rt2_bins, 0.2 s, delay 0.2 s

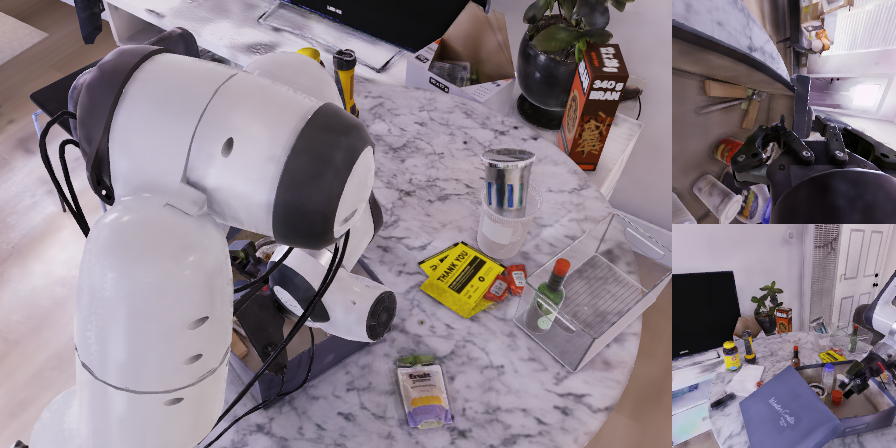R 417 171 153, 27 84 -47, 18 44 88, 57. Camera -121 -228 1039, 60 23 -76, 36 -93 0

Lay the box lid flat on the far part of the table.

0 128 128 129 129 127 128 90
